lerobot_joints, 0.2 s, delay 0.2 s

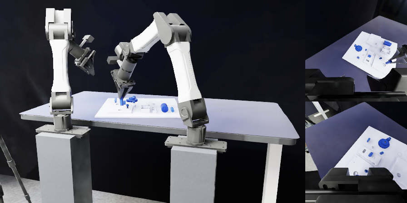R joints 52 111 84 -24 0 0, 292 127 80, 39 49 -78, 79 -62 0, 13. L joints 26 103 93 -61 47 63, 388 334 171, 53 -55 -65, -71 -70 2, 73. Camera -881 -338 343, 94 25 -22, 26 -97 0
{"right_j1.pos": 52.4, "right_j2.pos": 110.8, "right_j3.pos": 83.8, "right_j4.pos": -24.2, "right_j5.pos": 0.3, "right_j6.pos": 0.5, "right_grip.pos": 18, "left_j1.pos": 26.3, "left_j2.pos": 103.1, "left_j3.pos": 93.4, "left_j4.pos": -61.0, "left_j5.pos": 46.7, "left_j6.pos": 62.9, "left_grip.pos": 99}

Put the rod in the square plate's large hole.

{"right_j1.pos": 53.1, "right_j2.pos": 111.6, "right_j3.pos": 82.7, "right_j4.pos": -22.7, "right_j5.pos": 0.3, "right_j6.pos": 0.5, "right_grip.pos": 0, "left_j1.pos": 26.3, "left_j2.pos": 103.1, "left_j3.pos": 93.4, "left_j4.pos": -61.0, "left_j5.pos": 46.7, "left_j6.pos": 62.9, "left_grip.pos": 100}
